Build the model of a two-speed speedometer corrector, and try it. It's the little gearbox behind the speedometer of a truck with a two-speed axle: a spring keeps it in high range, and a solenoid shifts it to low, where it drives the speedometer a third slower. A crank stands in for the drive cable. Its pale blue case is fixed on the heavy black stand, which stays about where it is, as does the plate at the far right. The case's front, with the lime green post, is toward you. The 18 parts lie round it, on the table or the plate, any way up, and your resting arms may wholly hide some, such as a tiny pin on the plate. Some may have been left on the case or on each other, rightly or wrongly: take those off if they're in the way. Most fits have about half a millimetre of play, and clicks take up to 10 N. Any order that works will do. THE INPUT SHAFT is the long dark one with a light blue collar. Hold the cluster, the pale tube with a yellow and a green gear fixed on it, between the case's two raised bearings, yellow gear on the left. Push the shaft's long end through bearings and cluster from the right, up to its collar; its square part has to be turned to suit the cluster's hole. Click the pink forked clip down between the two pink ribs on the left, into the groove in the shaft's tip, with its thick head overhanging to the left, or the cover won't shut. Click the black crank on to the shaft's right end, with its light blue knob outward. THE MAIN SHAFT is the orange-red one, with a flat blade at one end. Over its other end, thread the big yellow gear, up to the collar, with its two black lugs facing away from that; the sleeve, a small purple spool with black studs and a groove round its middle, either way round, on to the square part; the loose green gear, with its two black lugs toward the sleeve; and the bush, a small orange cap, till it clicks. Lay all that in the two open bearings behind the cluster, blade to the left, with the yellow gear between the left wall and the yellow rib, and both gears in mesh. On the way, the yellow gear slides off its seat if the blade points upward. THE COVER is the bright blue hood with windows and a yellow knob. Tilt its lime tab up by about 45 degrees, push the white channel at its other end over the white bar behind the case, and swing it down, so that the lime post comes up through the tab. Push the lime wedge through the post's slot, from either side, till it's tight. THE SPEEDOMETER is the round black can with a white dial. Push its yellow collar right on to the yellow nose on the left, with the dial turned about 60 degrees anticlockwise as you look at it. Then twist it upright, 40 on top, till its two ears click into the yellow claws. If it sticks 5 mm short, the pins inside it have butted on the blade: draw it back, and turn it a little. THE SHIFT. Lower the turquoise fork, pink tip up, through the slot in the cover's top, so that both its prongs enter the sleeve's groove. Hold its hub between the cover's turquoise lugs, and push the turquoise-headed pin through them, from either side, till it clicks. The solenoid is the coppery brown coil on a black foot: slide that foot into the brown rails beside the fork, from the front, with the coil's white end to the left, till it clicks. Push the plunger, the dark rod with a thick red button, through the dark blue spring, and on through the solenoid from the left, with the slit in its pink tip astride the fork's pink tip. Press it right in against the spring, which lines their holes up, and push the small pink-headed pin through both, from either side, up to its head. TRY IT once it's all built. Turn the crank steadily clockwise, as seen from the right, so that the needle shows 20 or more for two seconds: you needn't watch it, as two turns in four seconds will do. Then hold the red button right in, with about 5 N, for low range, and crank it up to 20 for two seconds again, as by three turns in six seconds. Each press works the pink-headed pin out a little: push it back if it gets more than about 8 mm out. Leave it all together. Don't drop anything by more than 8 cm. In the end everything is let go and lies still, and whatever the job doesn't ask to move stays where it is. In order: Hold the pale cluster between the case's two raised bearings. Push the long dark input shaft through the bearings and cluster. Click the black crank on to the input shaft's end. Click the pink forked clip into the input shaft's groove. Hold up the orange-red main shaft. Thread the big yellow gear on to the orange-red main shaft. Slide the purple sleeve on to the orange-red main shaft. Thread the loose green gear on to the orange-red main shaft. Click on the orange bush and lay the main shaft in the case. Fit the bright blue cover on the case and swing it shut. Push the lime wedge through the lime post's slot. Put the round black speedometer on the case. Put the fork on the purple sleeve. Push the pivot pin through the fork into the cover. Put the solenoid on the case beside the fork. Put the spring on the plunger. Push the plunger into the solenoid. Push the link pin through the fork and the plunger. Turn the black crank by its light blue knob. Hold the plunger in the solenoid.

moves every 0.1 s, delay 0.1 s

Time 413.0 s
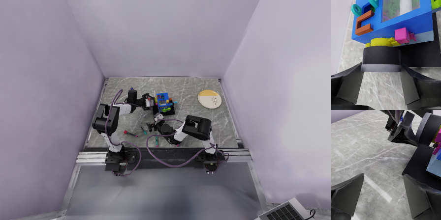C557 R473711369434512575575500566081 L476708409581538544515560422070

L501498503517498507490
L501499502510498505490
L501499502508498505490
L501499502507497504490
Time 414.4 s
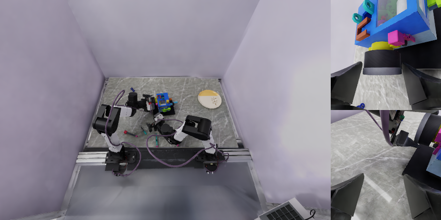C557 R473711369434512575575500566081 L478706408583532546512570430085

L491506503500495504500
L490507503499495504500
L490507503499495504500
R512494496500500497500 L484499491498496503500
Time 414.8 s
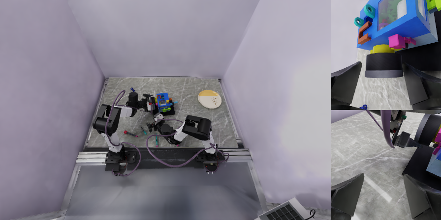C557 R473711369434512575575500566081 L478706409582533548511572431085

R523488491500501494500 L478492480498497502500
R535482489500502491500 L474484469497498501500
R541479489499502489500 L473480466
R544485490499503487500 L475483463496501501500
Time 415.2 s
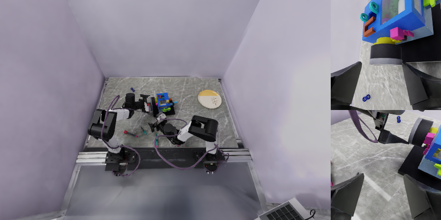C557 R479703367434511575575500566081 L471699404579533552513574434085

R535502493498503486500 L485496470494503500500
R537509495497503484500 L493508475487502499500
R540512496496503483500 L499517479481501498500
R549507494495503482500 L500519479476499497500
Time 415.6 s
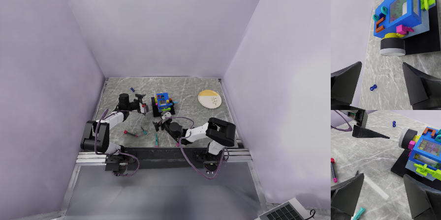C557 R488698364435516575575496566081 L467695398578534552513573433085

R540504497496502486500 L500512483481499497500
R539504498496502487500 L501504485481498496500
R542513497494501484500 L502500487481497495500
R549515495493501482500 L503498487479496495500
